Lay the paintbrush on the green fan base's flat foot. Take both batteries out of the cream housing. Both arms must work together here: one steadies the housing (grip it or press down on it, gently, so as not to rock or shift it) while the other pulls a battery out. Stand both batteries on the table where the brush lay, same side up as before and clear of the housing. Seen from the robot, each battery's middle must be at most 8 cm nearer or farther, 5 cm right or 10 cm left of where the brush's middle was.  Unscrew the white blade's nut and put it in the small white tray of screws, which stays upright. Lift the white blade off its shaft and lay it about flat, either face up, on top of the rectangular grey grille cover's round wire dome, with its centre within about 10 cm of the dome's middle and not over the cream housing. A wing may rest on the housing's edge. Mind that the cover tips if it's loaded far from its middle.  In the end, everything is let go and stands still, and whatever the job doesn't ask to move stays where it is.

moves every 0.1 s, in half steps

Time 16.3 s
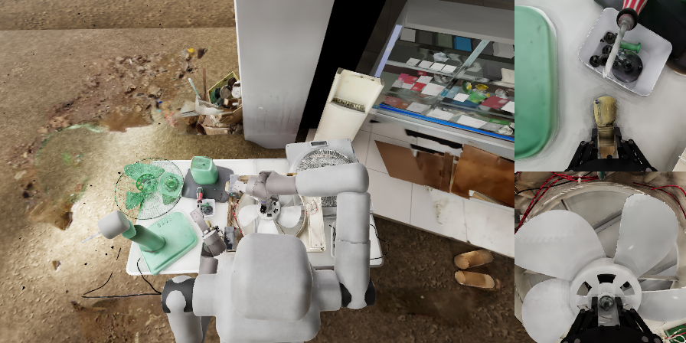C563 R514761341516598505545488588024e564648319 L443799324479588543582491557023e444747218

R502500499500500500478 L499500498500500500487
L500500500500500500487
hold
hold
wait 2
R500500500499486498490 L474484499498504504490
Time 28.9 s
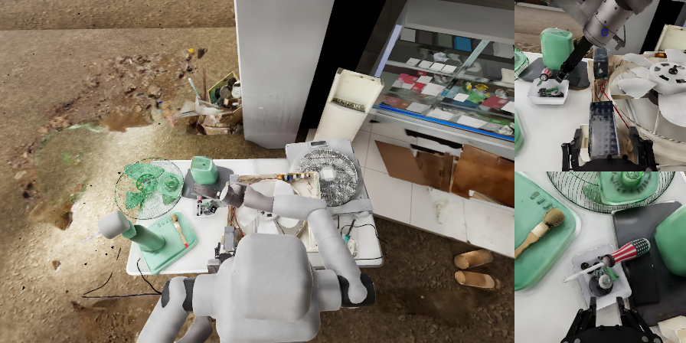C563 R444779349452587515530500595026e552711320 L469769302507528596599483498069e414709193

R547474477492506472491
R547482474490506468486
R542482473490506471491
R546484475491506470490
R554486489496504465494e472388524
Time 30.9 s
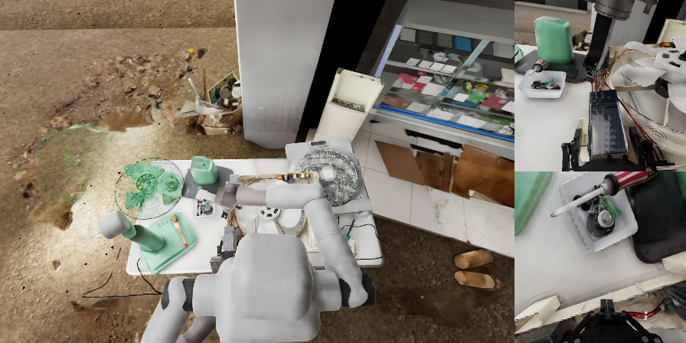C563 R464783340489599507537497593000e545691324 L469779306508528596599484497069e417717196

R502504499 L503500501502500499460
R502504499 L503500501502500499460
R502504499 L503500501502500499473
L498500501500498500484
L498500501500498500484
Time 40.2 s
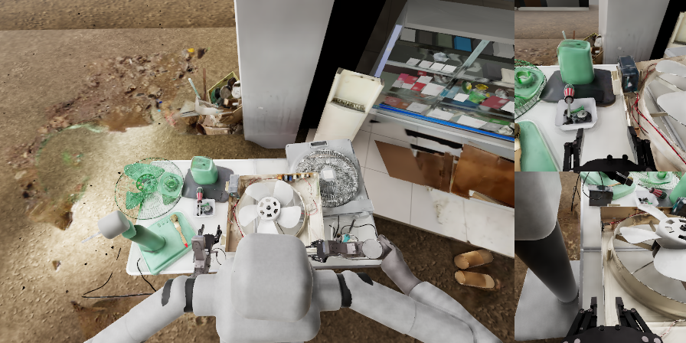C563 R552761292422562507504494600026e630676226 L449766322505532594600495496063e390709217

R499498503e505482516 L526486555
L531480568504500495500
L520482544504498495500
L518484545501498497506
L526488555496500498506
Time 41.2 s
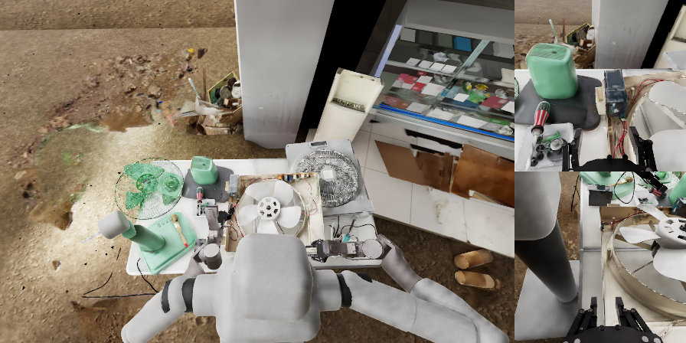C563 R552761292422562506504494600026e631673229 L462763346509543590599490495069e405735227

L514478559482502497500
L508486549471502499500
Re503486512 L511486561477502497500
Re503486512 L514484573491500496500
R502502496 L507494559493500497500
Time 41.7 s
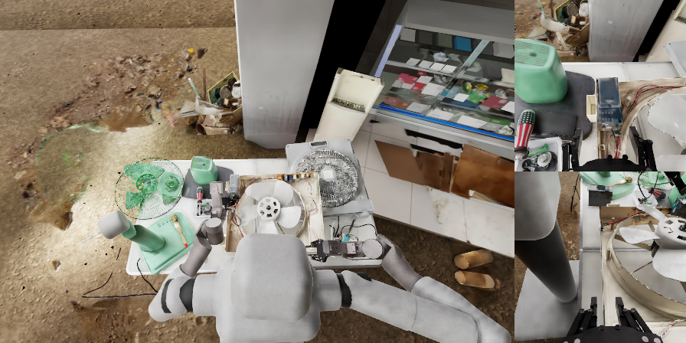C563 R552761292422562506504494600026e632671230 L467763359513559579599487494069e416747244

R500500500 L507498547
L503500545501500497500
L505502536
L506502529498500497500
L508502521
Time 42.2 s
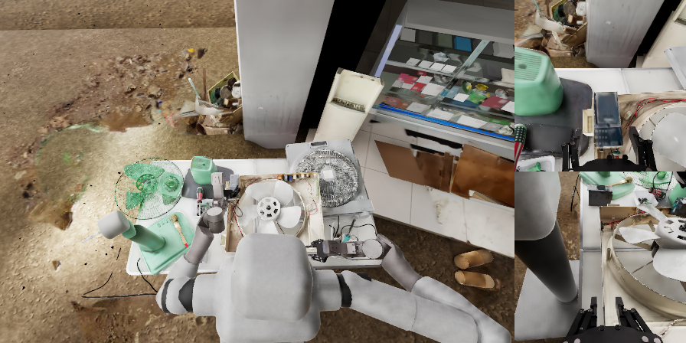C563 R552761292422562506504494600026e632671231 L468763368514560579599484494069e420749252

Re502488511 L504500519
Re502488511 L503500517e492496521
L505502516e490494522
L500502516500502500500
L502502515
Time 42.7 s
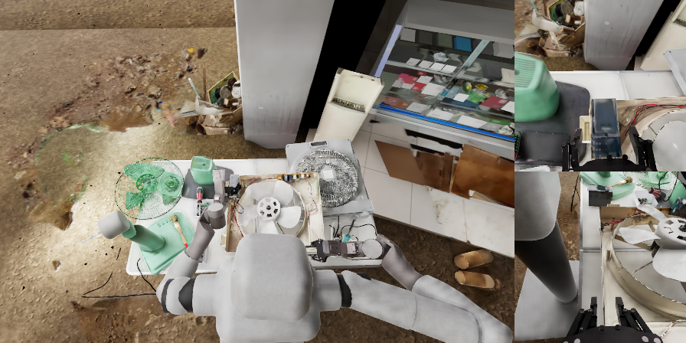C563 R552761292422562506504494600026e632670232 L470764372515560578598483494069e419749256

L499500510
L500498504
hold
hold
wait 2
R504514500 L504516507
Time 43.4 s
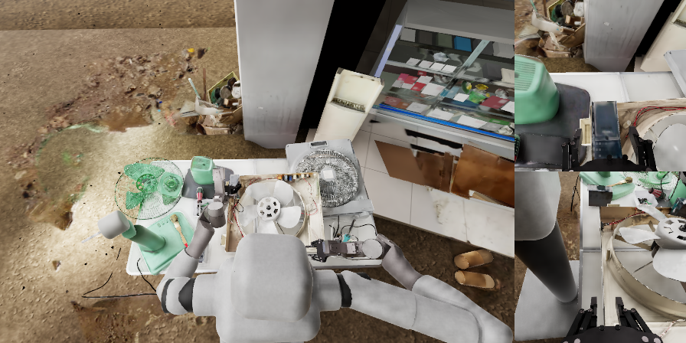C563 R552761293422562507504494600026e632670232 L470764373516560578598483493069e419749258

R507524500 L506528510
R509528499 L506532510
R506524499 L503524510
R505514497 L501514506
R503512498 L501510506
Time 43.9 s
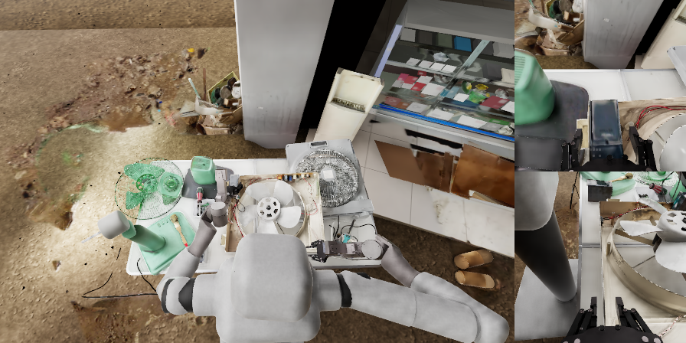C563 R553766293422562507504494600026e633671235 L471770375516561578598483493069e419749258

R503512498 L501512506
R503514498 L501514506
R503514498e504498519 L501512506
R503514498e504498519 L501512506
R502512496 L501510506
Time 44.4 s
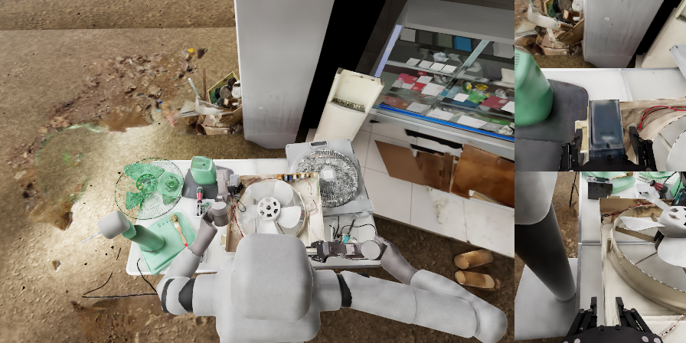C563 R554769293422562507504494600026e634672238 L472773376516561578598483493069e419749259

R503506498 L501506502
hold
R502502499501498497474 L500498500500500500463
R502502499501498497474 L500498500500500500463
R502502499500500500486 L498498501500500500475
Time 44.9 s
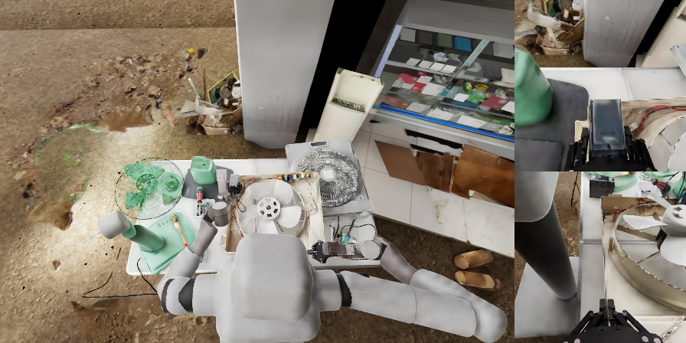C563 R554769292422562506503494600003e634672239 L472774376515561578598484493051e420749259

L501498502500500500482
L501498502500500500482
L500498500500500500482
hold
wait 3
L497484499
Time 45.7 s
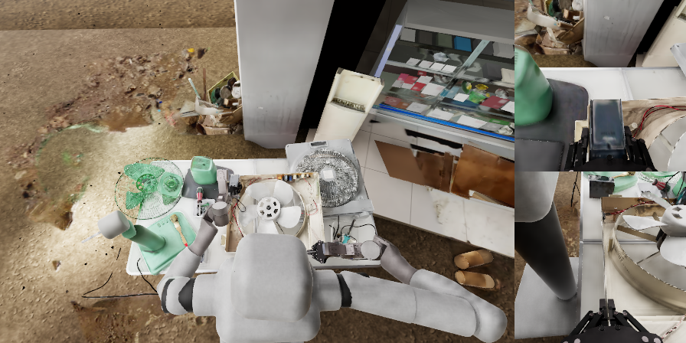C563 R554770292422562506503494600003e634672239 L472774376516561577598484493051e420749259

L495470499
L489444497
L485422495
L490438499506498499490
L483452483
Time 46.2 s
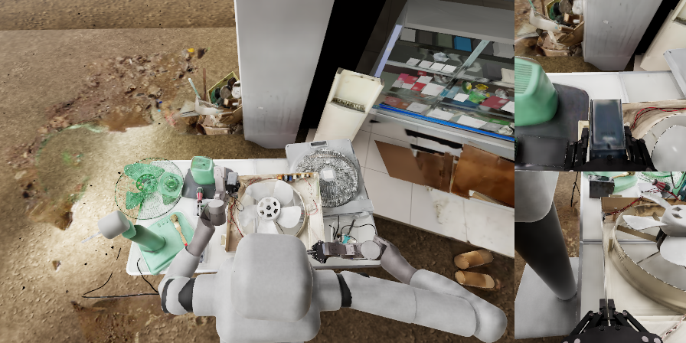C563 R554770292422562506503494600003e634672239 L470763373516561577598483493051e420749259

L473456458501498502490
L477468469
L477486465503496505490e465484472
L470498446501498506490e449476454
L469500432501500506490
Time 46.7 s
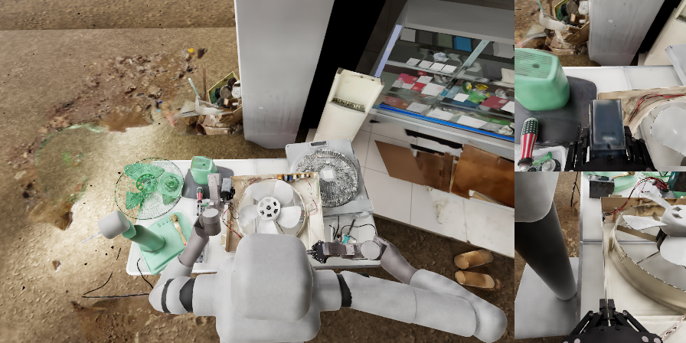C563 R554770292422562506503494600003e634672239 L464759362513562578599487494051e413746250

L480498459
L485496479517496501490
L487494487533494501490
L488506461534496503490
L488510444533498504490
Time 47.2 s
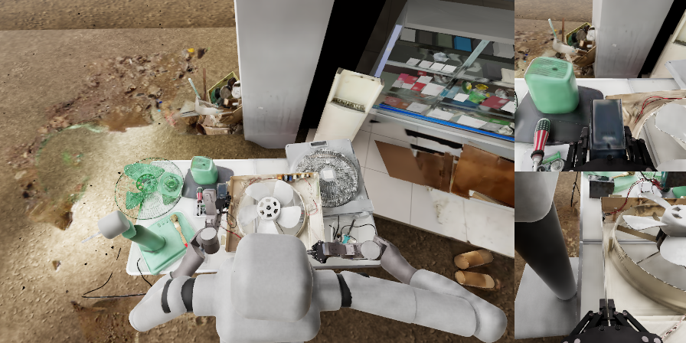C563 R554770292422562506503494600003e634672239 L460757355508542590599489496051e404737235

L480510432526498505490
L476512426519500505490
L476510428516500504490
R500500500500500500528e501494509 L475510431510500505490
R500500500500500500528e501494509 L474514429506500506490
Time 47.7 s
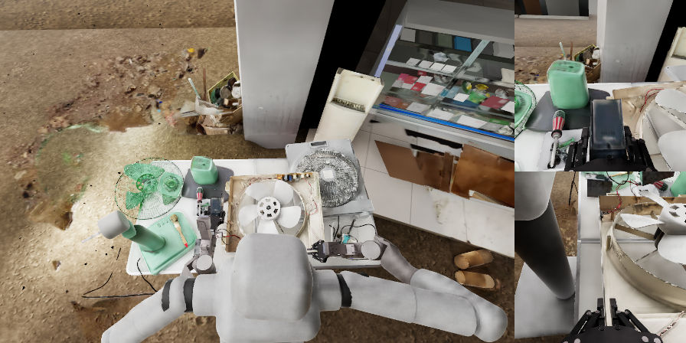C563 R555770293422563507504493600017e634671239 L453759338506527596600493496051e394722222

R495498496498498501521 L473512432504500507490
R491496493498498501505 L480534447492500510490
R493498497 L486556457478502511490
R496500498 L491544473483502506490
R493472497 L496546486479502503490
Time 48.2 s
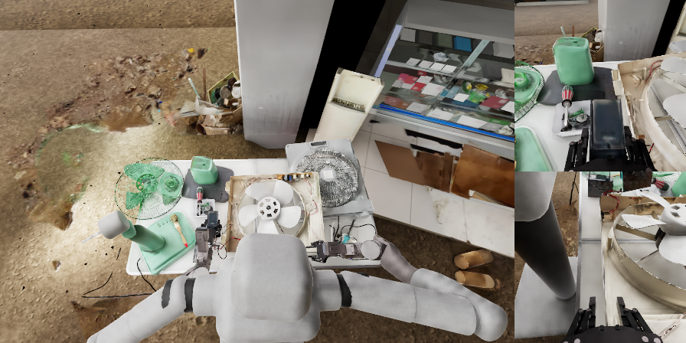C563 R554769293422562506504494600030e634671239 L449769327504539592600499496051e390713220

R486444497497500502500 L497560495470502504490
R491456501 L498536501481502504490
R491474508489508502500 L498524508485502502490
R484476512479516503500 L500542507475500501490
R479480515474518507500e503498517 L499538510473500502490
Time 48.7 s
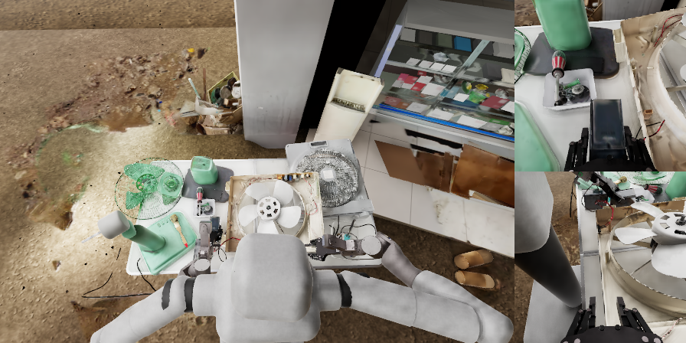C563 R550760294421560505512507599030e633668236 L449784324505562578600499495051e391716222

R479486515472520508500e507502526 L498524515478500502490
R479494512467520508500 L497504514492500502490
R478496513467520508500 L497494511
R477496516469518507500 L498496504501500502514
R479496515470520509500 L498496504501500502509
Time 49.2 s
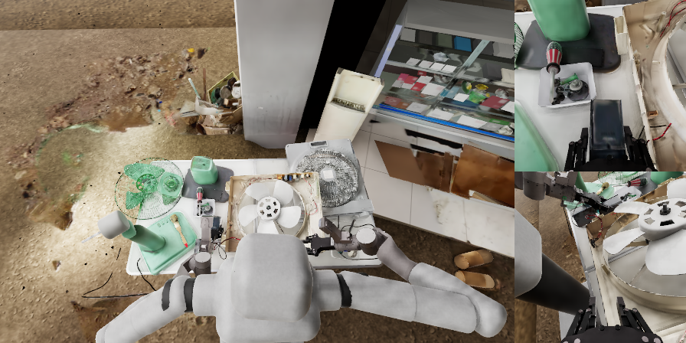C563 R545758298417556504528536589030e635671242 L450786326504567574600500494056e392719224

R478494518468520510500 L498498504500498500507
R480496517467520508500
R479496520469520507500 L497480499516500500500
R481496519469520507500 L496460498532500499500
R480494517470520509500 L499456482531502498500
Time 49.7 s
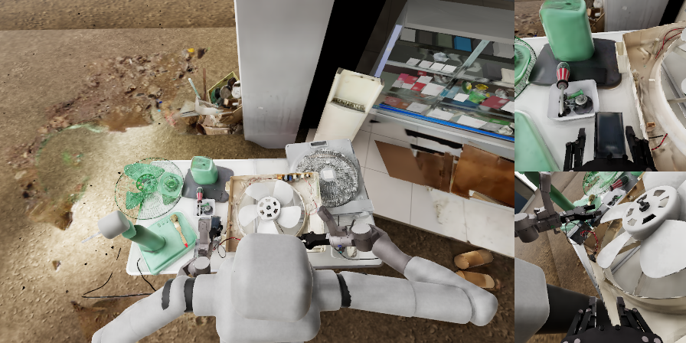C563 R539756302414550504540563567030e636675247 L448778328504553585600500496059e391716222

R480494517470520509500 L497454476529502499500
R480496517469520507500 L489448474529500499500
R481496516472518508500 L483446471528498497500
R487496510481510504500 L486466476518500499500
R489498509483510503500 L481466476514500501500
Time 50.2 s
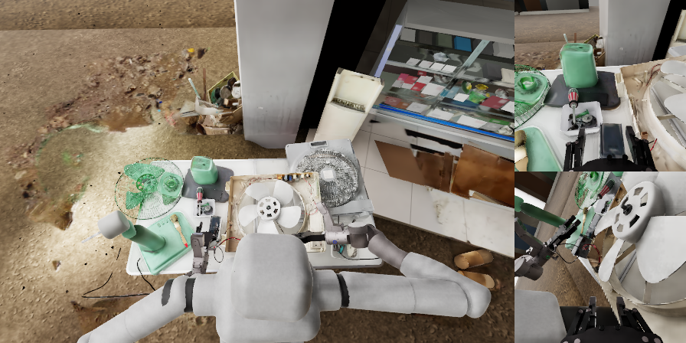C563 R535755306412546507544578544030e636678250 L446764323504530595600499496059e387706220

R487496513480514505500 L474450476519498500500
R487498510480512505500 L476452472519498500500
R493500504489506502500 L487476482509500499500
R488498507484510505500 L495498491
R480496514472518508500
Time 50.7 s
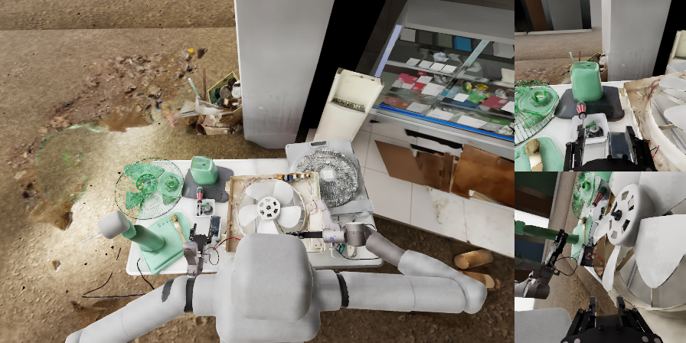C563 R532754309410543509544586524030e636680253 L442756320504520598600500496059e384699221

R476502514467520508500
R478506513472518508500
R485506507484510505500
R489510502494502501500
R492514502
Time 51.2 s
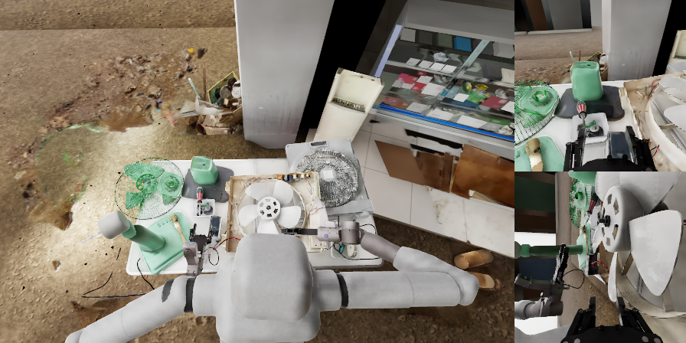C563 R528756311410541512542591506030e636683257 L442756319504520598600500496059e384699222

R492516502496502500500
R494516501
R493514500
R491514501498502501500
R493514500
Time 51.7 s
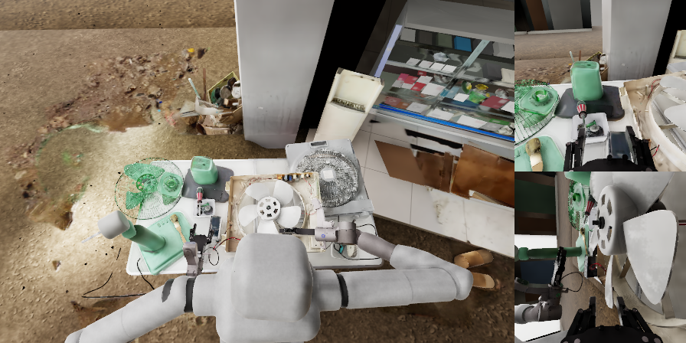C563 R526759312410541513541591503030e636686260 L442756319504520598600500496059e384699222

R497508499
hold
hold
hold
R488512500
R479520501
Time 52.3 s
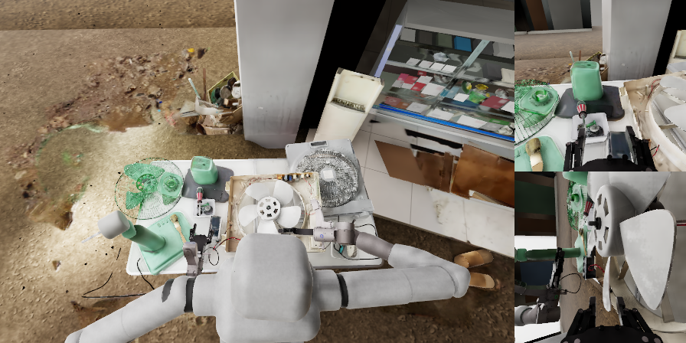C563 R524761312410541513542591503030e636687262 L442756319504520598600500496059e384699222

R477518500
R482514501
R487512501
R487510501
R487508501
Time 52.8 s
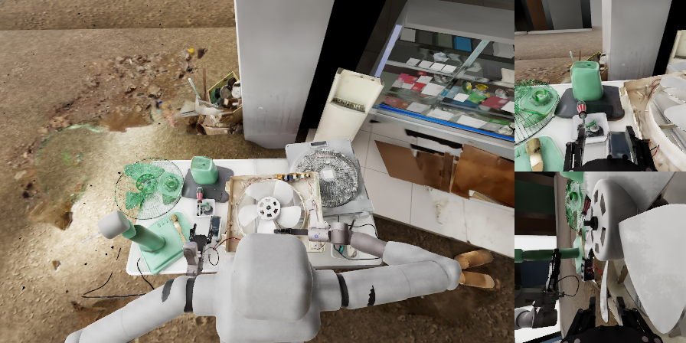C563 R520764313410541512542591503030e635691266 L442756319504520598600500496059e384699222

R487508501
R488508500
R490506499
R495504499
hold
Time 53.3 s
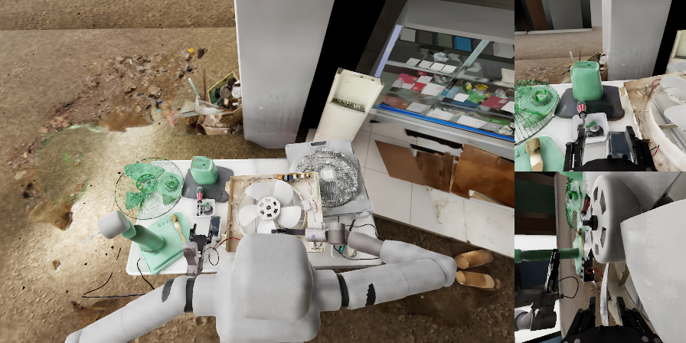C563 R518765313410541512541591503030e634693268 L442756319504520598600500496059e384699222

R500500500497500499471
R500500500497500499471
R500500500500500500482
R500498500500500500492
R500498500500500500492
R500500500500500500492
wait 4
R497482502
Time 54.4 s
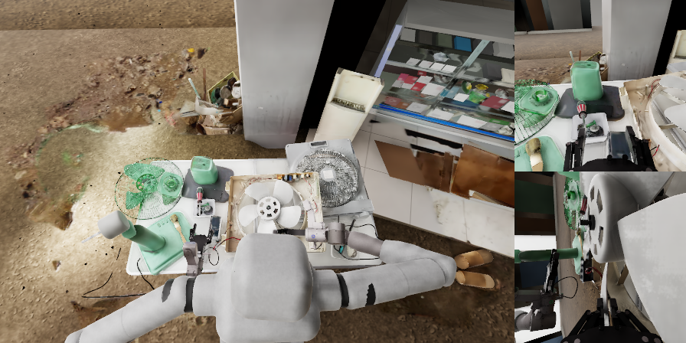C563 R518765313410542512542591502009e634693268 L442756319504520598600500496059e384699222

R494464501
R489438502
R487424498
R496418505504502502492
R508420509503502505492
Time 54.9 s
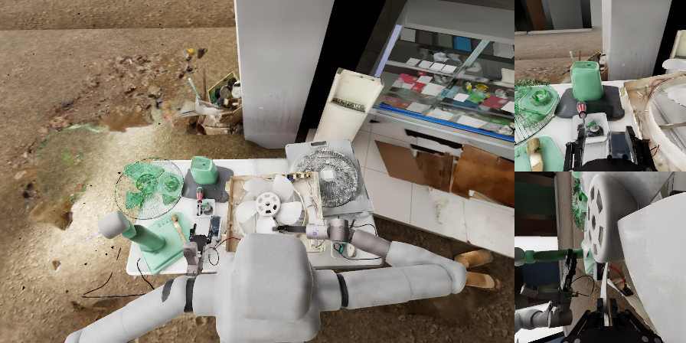C563 R517749313409541513541591501009e636687263 L442756319504520598600500496059e384699222

R535452523503506505492
R556480534504508507492
R568496539502510508492
R547500528500508504492
R548500525500508504492
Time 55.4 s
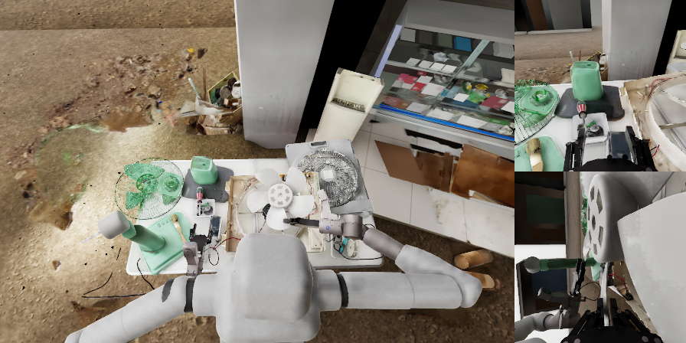C563 R528744320408534519535594501009e637682255 L442756319504520598600500496059e384699222

R554494528501508509492
R569500538501512506492
R547502523499508503492
R547500523500506504492
R554494528501508509492
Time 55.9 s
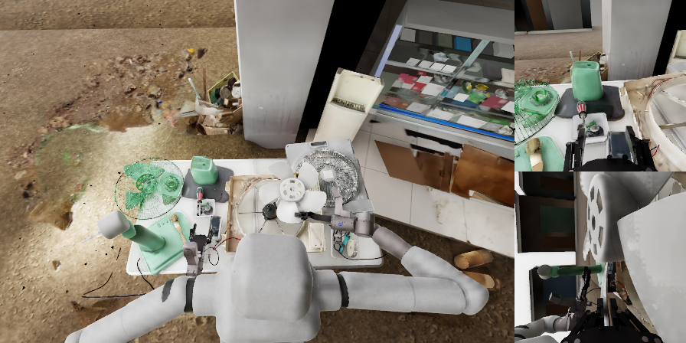C563 R541742327407527525528596499009e636680252 L442756319504520598600500496059e384699222

R569500538501512506492
R547502523500506504492
R547504523500506504492
R556502527500508507492
R568504536500510507492
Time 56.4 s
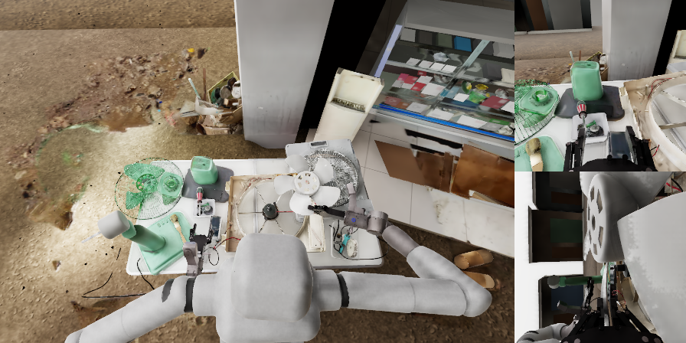C563 R555742334408521532522598498009e636679251 L442756319504520598600500496059e384699222

R544504523500506504492
R544506523500506504492
R553506526500506507492
R567512534501508506492
R544510523500506504492
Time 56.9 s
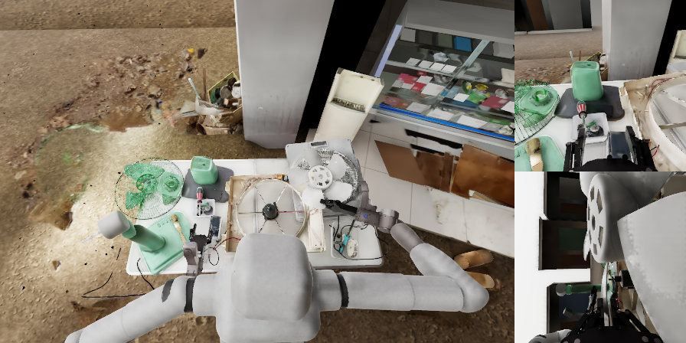C563 R569743341409516538517599498009e637681254 L442756319504520598600500496059e384699222

R543512521499506503492
R555510525500506507492
R568516532500508507492
R544514523499506503492
R543514521499506503492
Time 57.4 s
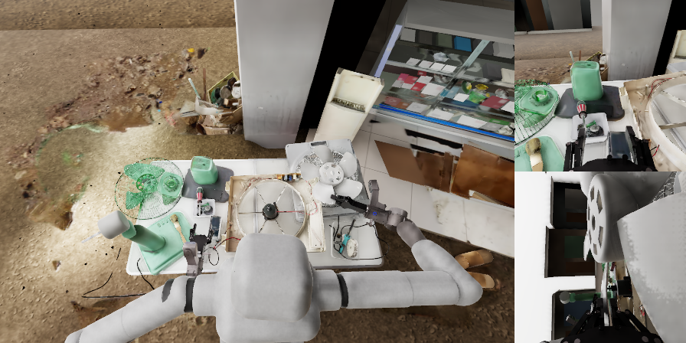C563 R581745347410511543511599498009e636684258 L442756319504520598600500496059e384699222

R553512526501506506492
R566518533501508506492
R543514521500506504492
R535524516499504503492
R535530516499504505492
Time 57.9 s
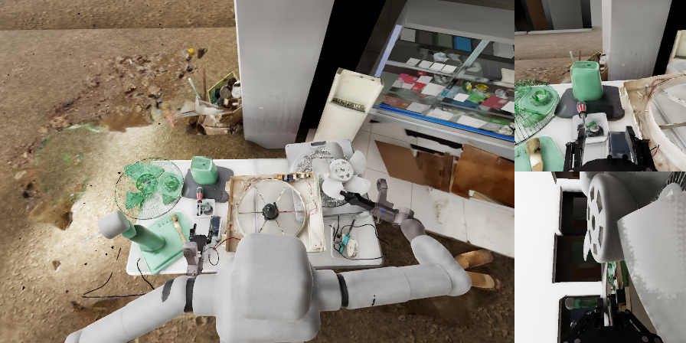C563 R593748353412506547506600499009e635689264 L442756319504520598600500496059e384699222

R535532519
R520522509e495528508
R507520503e496524500
R503526498
R501530497
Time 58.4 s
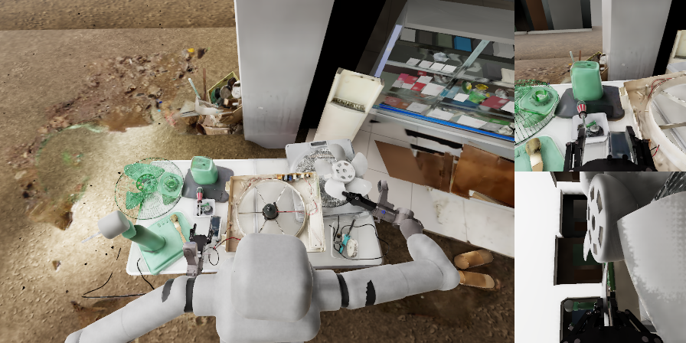C563 R597754355412506548505600497009e634695268 L442756319504520598600500496059e384699222

R501520502
R500518500
R500518500
R500516500
R500516500
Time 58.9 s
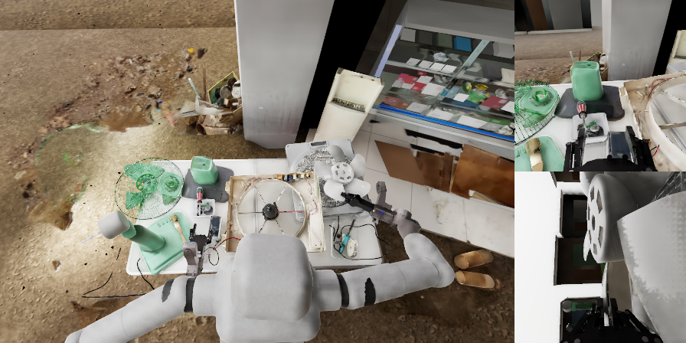C563 R597758355413506548505600497009e633698270 L442756319504520598600500496059e384699222

R502512499
R502506499
hold
hold
hold
R500514500498502497492
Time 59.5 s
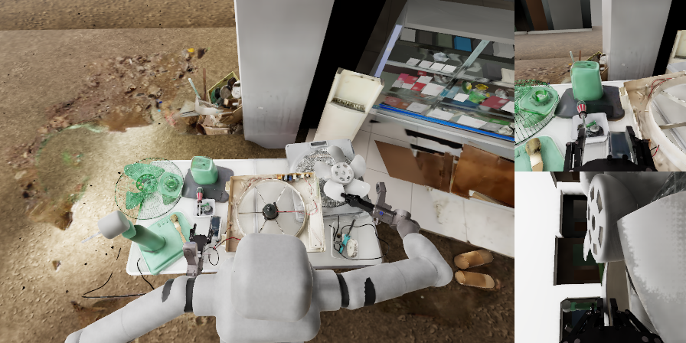C563 R597760355413506548506600497009e633699270 L442756319504520598600500496059e384699222

R499526498496502493492
R499528498493502492492
R497528499493502492492
R497514499497502495492
R499508498
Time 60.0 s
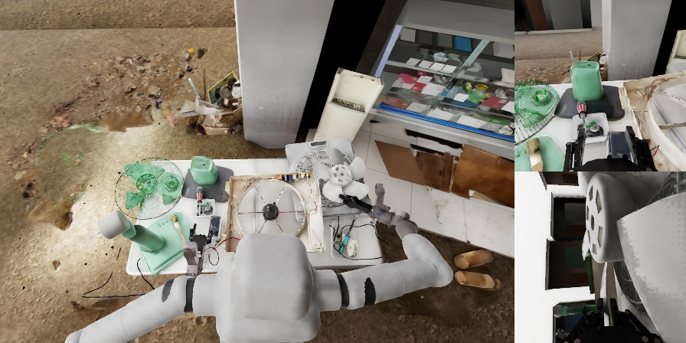C563 R597764355414512550511599494009e633699270 L442756319504520598600500496059e384699222

R501506497499500498536
R501506497499500498536
R501504497499500498529
R501504497497500499509
hold
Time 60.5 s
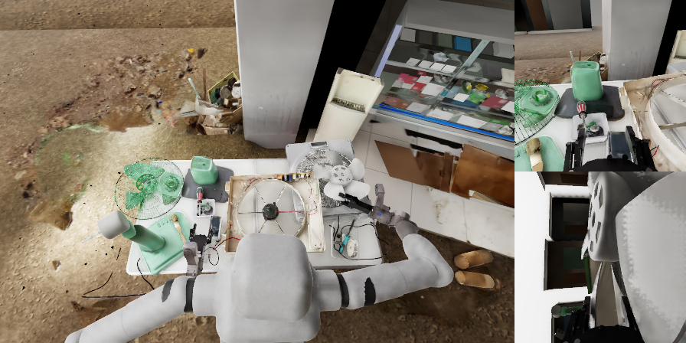C563 R597765355414513550512599493044e633698270 L442756319504520598600500496059e384699222

hold
hold
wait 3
R526496485
R551492472
R566482465501504497500
